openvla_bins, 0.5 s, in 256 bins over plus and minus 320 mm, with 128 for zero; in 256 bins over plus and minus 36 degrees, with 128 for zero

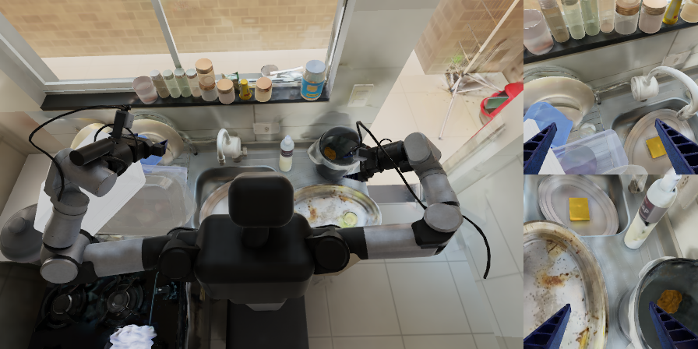R 328 -31 1064, -66 17 73, 9 -95 30, 80. L -356 -117 867, 19 -44 88, 97 20 -11, 103. Camera 1296, -2 -48 -88

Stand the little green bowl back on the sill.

160 191 150 142 124 182 197 128 128 128 128 128 128 255
